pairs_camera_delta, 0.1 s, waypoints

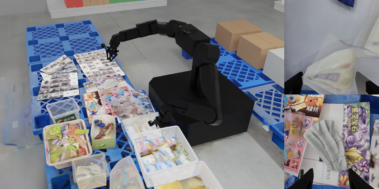R -257 -279 2246, -33 93 16, -49 -31 82, 47. L 121 240 1832, -14 83 54, -42 -55 73, 71. Camera 1270, 0 -83 -56

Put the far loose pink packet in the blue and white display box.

R: position x=+0 y=+0 z=+0 rotation rx=+0.2 ry=+0.3 rz=+0.4 grip=+1 | L: position x=+1 y=-66 z=-47 rotation rx=+0.0 ry=+0.0 rz=-0.1 grip=+1
